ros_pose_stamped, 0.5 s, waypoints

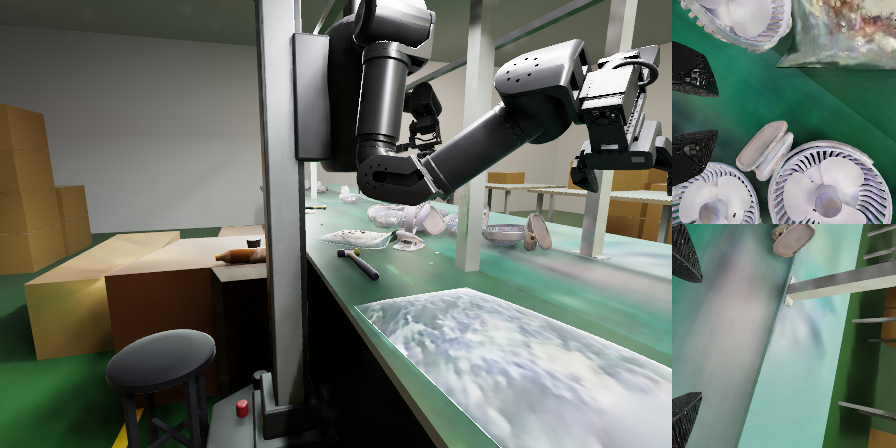R 378 -437 210, 75 32 -58, 39 -92 0, 92. L 358 176 152, 12 -8 -99, 79 61 5, 29. Camera -282 -860 264, 26 95 -18, 96 -26 -1
right_pose: {position: {x: 0.3776, y: -0.4373, z: 0.2099}, orientation: {x: -0.871, y: -0.178, z: -0.450, w: 0.090}}
right_gripper: {position: 0.0924}
left_pose: {position: {x: 0.3583, y: 0.1757, z: 0.1523}, orientation: {x: 0.439, y: 0.896, z: -0.008, w: 0.069}}
left_gripper: {position: 0.0289}

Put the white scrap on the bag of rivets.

left_pose: {position: {x: 0.3866, y: 0.0623, z: 0.0952}, orientation: {x: 0.201, y: 0.979, z: -0.043, w: 0.008}}
left_gripper: {position: 0.0302}
